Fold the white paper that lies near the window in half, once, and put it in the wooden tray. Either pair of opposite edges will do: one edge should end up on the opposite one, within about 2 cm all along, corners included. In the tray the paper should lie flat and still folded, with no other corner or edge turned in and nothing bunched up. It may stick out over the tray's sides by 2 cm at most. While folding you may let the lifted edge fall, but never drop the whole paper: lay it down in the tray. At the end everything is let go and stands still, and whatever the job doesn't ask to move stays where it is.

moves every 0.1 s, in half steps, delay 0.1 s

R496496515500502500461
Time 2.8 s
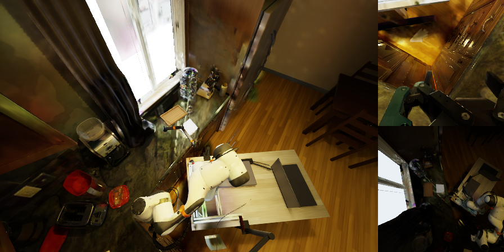C557 R450765246511598485491486401088e550673304

R489492530503506500461
R480484556503512500463
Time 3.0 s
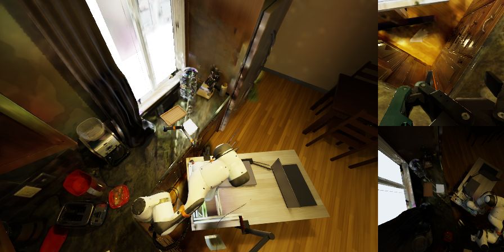C557 R450765246511598485491486401081e550673304

R474476579506516499474
R472468594506516499484
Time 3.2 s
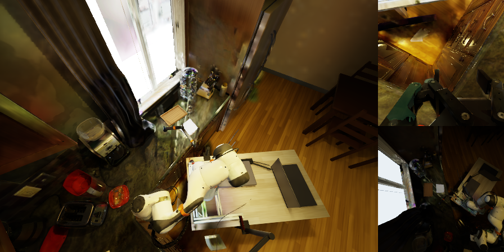C557 R448765249510598485488486402060e550673304

R473464599506516499494
R474460598506516499500
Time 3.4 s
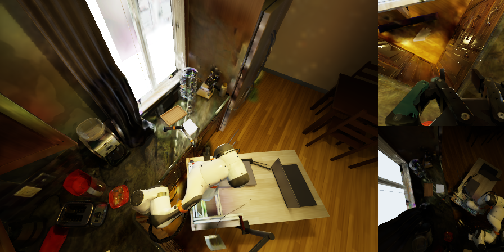C557 R445764256510599486483487402049e551673304

R474458598506516499500
R480464577506512499500
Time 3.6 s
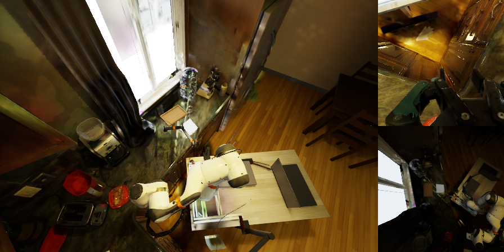C557 R443762263509599486478488403049e552673303

R480464577506510499500
R482464581507510498500
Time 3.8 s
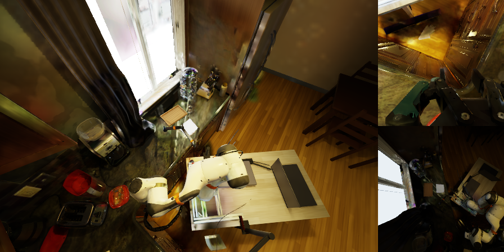C557 R441760268508599486474489404049e552673303

R479462592507512498500
R483466577506510499500
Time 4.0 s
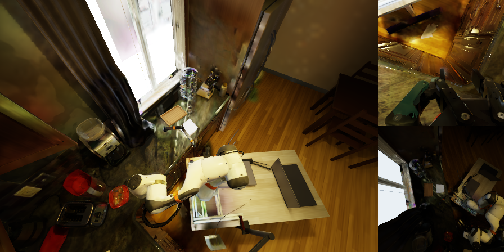C557 R440758274508599488471490405049e552673302

R483466580506510499500
R485466584507510498500
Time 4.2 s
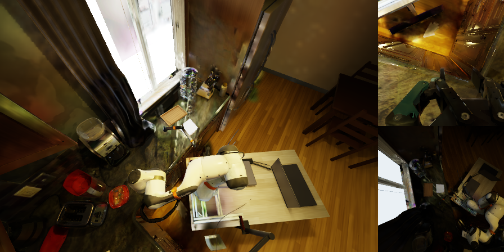C557 R438757279507599488467491406049e552673302

R485462594507510498500
R488466578504508498500
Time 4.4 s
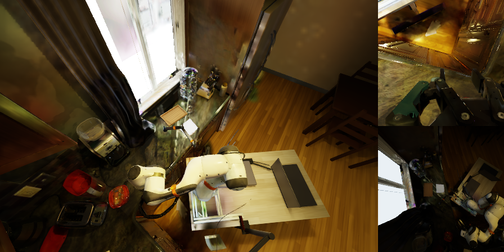C557 R437755285506599489464492407049e552673301

R488466581504508498500
R488466586505510497500
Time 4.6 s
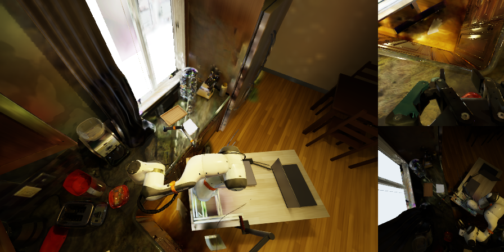C557 R436753291505599490461493408049e552673301

R488464596505510497500
R489470579504508495500
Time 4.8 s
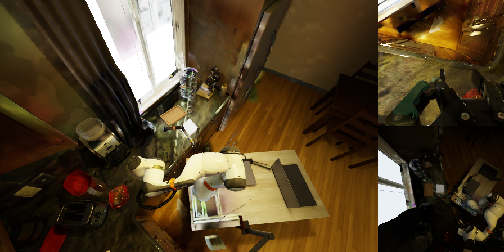C557 R435751296505599490457493410049e552673300

R492470582504508495500
R494470586504508495500
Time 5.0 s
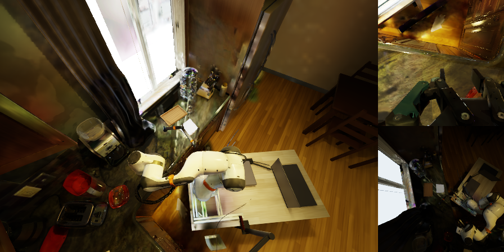C557 R434749302504599491454494411049e551673300

R496466596505510497500
R498470581504508495500
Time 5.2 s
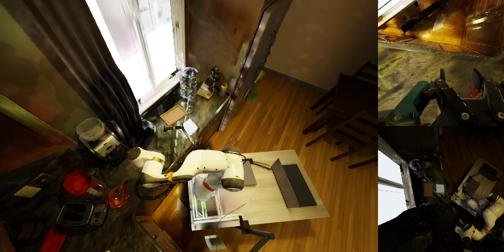C557 R434748308504600491452494413049e551673300

R504468583504508495500
R507468586505508497500
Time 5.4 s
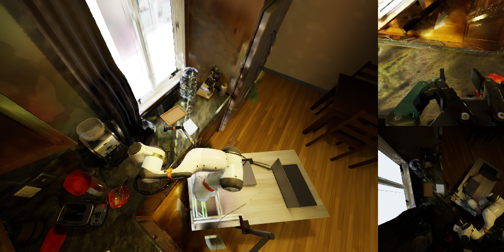C557 R433746314504600492449495414049e550672300

R511466597505510497500
R511470581503508497500
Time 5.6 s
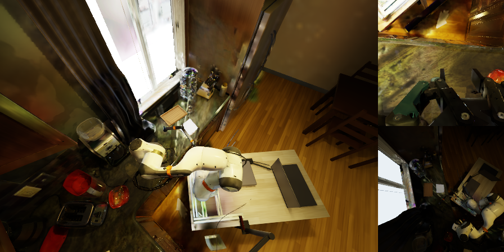C557 R434745320503600493446496416049e549672299

R515470582503506497500
R520470586504508495500
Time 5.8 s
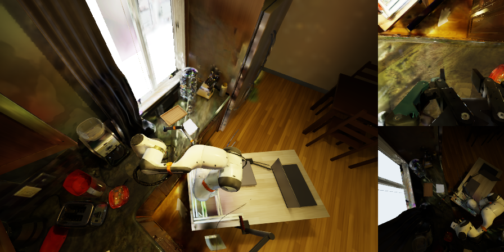C557 R435743326503600493443496418049e549672299

R523468594504508495500
R522472577504506495500
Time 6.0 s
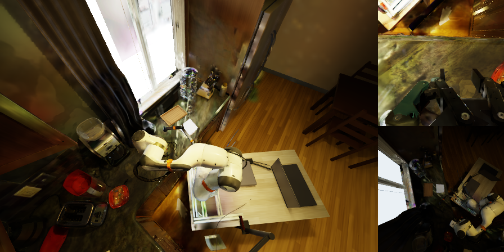C557 R436742331503600493441496419049e549672299

R525472580503506497500
R531472582504506495500
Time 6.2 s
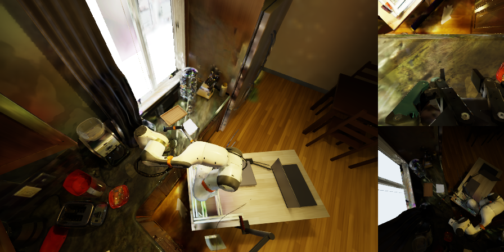C557 R437740337502600494439496421049e549672299

R536470592504508495500
R530472577503506497500
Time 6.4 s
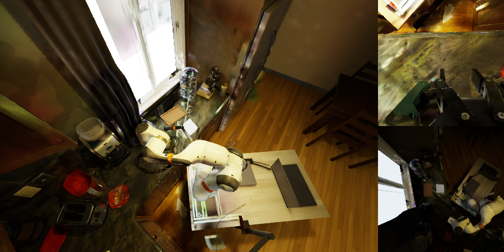C557 R439739342502600494437497423049e549672299

R533474579503506497500
R539474581503506497500
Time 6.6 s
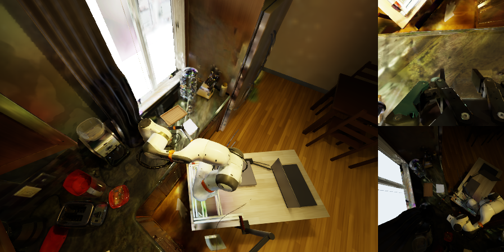C557 R441737348501600495434497425049e549672299

R544474591504506495500
R537478575504504495500
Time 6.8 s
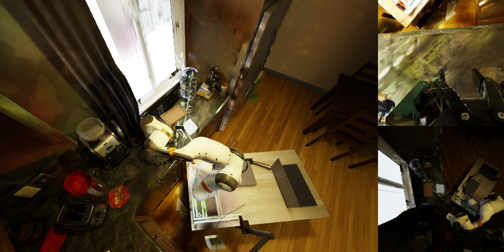C557 R444736353501600495433497426049e549672299

R540478574503504497500
R544480578503504497500
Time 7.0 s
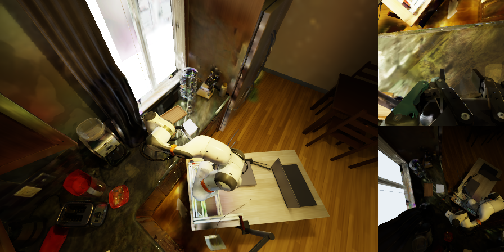C557 R447735359501600496431497428049e549672299

R550480588501506496500
R543482574501504496500
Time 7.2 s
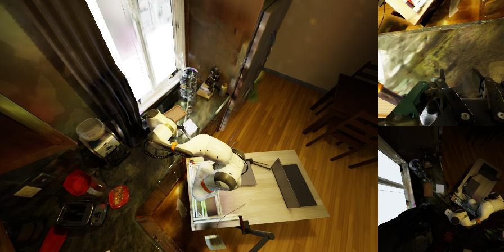C557 R449735364500600496430498429049e549672299

R544484575502504494500
R547484578502504494500
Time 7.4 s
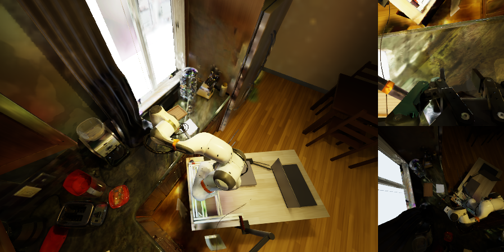C557 R452734369500600496428497431049e549672299

R554484586502504494500
R547486572
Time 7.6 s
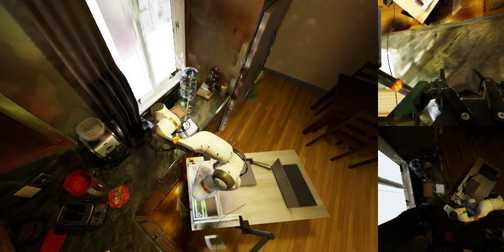C557 R455734374500600497427498432049e548672300

R550488575501502496500
R551490576501504496500
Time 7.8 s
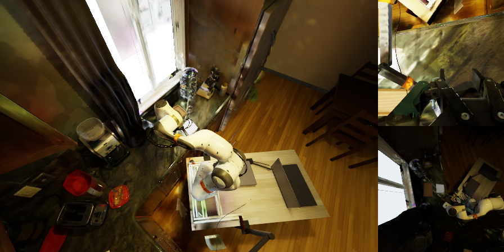C557 R459733379500600497426498433049e547672300

R557492586503504497500
R547492572
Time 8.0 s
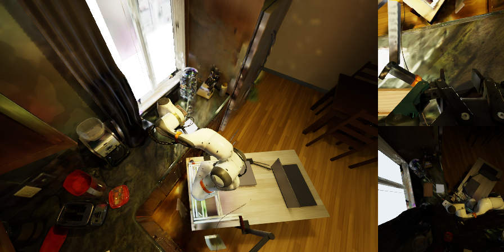C557 R462733384500600497424498434049e547671301

R547494575503502497500
R548498581504502495500
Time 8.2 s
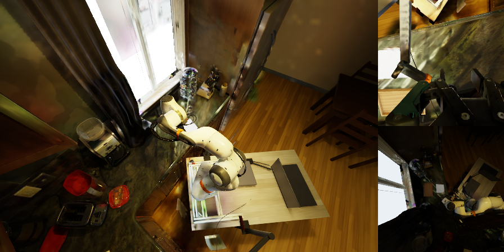C557 R466733389500600497423498436049e546671301

R553500590504504495500
R543500580
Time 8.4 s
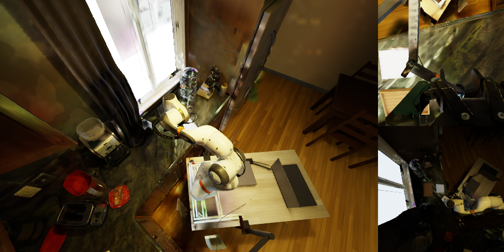C557 R469734393500600497423498437049e545671302

R542504584504502498500
R544506588507502498500
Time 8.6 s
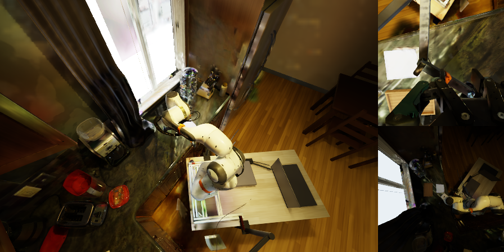C557 R473735398500600496421498438049e544670303

R549510595507502498500
R542508581
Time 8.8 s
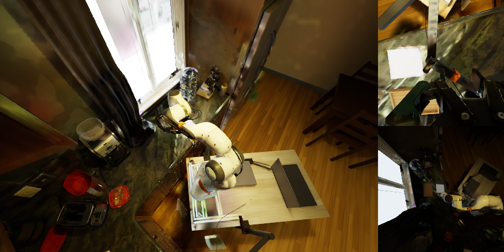C557 R476736403500600497421498439049e542670305

R542512581
R542516587504500498500
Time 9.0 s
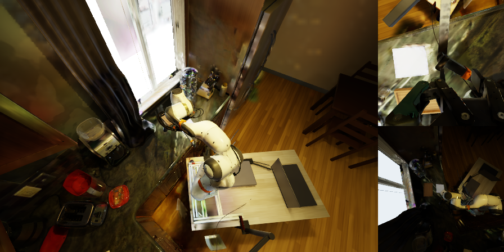C557 R479737408500600497420498440049e541670306

R546520595504502498500
R536516579
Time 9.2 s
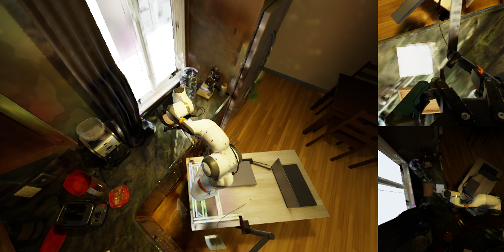C557 R483739413500600498420499440049e539669308

R533520579
R532524581503500500500
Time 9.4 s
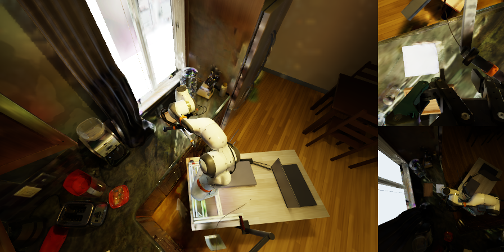C557 R487741418501600498419500441049e536669310

R536530589
R530522577503500500500
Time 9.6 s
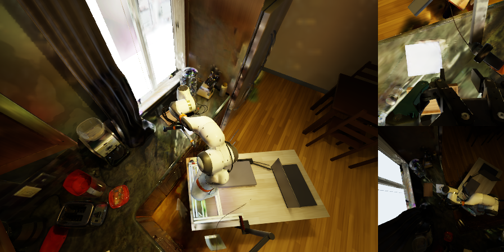C557 R489743423500600498419499442049e533669312

R530528577
R530532579503500500500
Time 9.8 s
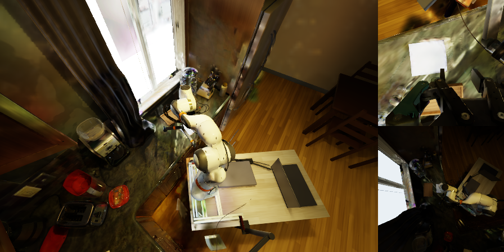C557 R492746427500600498418499442049e529669314

R534540585
R530532574
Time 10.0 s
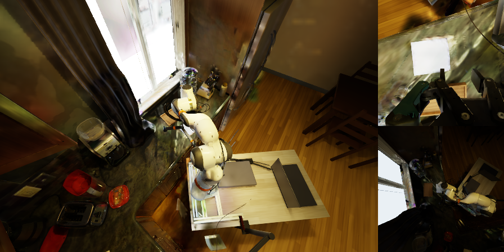C557 R494749431499600498418498443049e525669317

R531540575505500497500
R532546578505500497500
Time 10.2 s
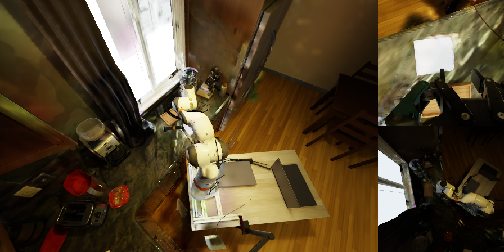C557 R496753435499600498418498443049e520670319

R536554582
R534544569
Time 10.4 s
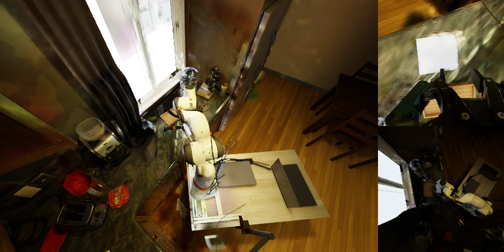C557 R498756439498600498417498444049e515671322

R534550569504498495500
R531556569504498495500
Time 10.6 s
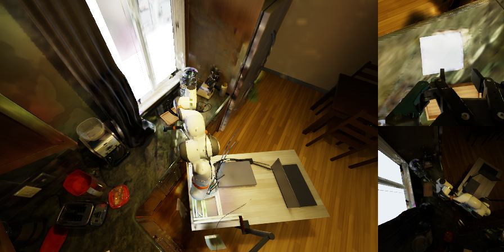C557 R500761443499600498417498444049e510672326

R531564572504498495500
R527552561504496495500
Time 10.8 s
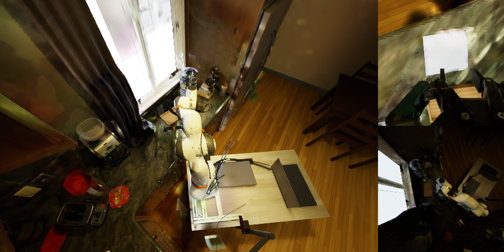C557 R502765446499600498417498444049e505674329

R524560559504496495500
R520564558504496498500
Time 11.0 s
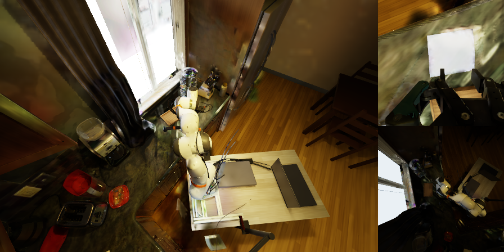C557 R505770449500600498417499445049e501677333

R520572558
R521582556
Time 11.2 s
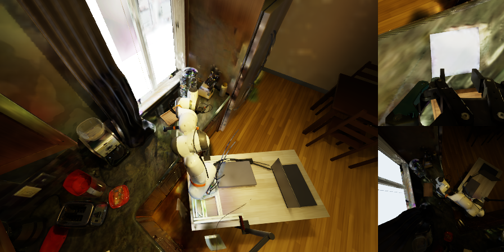C557 R506775452500600498417499444049e499679336

R521586553
R517582548
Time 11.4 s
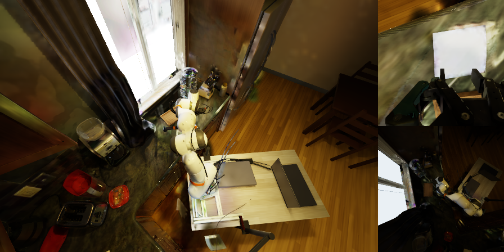C557 R508782454500600498417499444049e497682340

R514582546
R510576542
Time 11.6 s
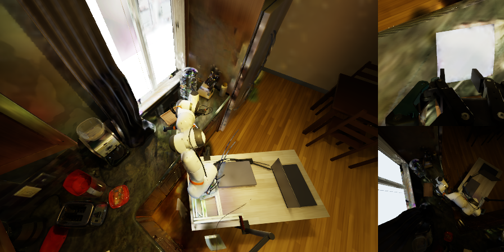C557 R509789456500600498417499444049e495685344

R508568538
R506548534
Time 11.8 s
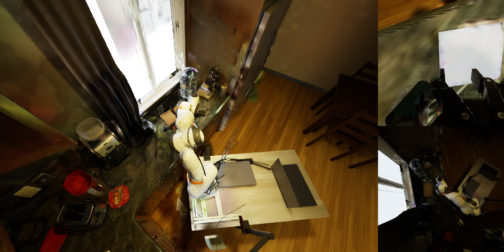C557 R510795457501600498417499444049e493688347

R504538529504496501500
R501530527506496502500
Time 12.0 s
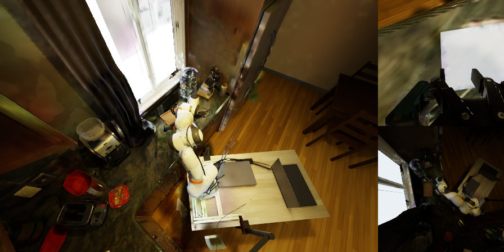C557 R510800458501600497417500444049e492690349

R500528526506496502500
R498524524506498502500
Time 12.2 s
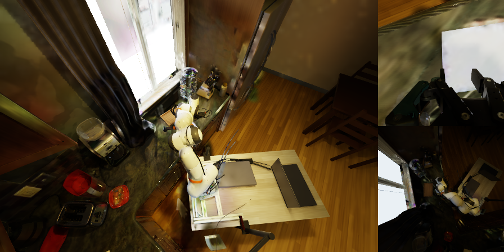C557 R511802459501600498417500444049e492691350

R499522523
R501520521
